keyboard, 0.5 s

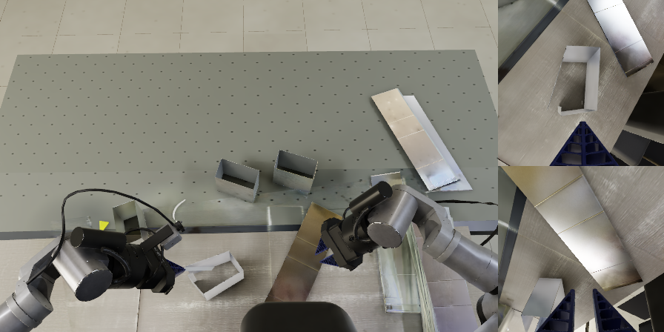R 175 1019 269, -33 95 0, 50 17 -85, 19. L -158 958 223, 55 82 18, 58 -21 -79, 0. Camera 1174, 0 89 46, 100 0 0

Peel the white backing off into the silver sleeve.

L> d25 f58 w6
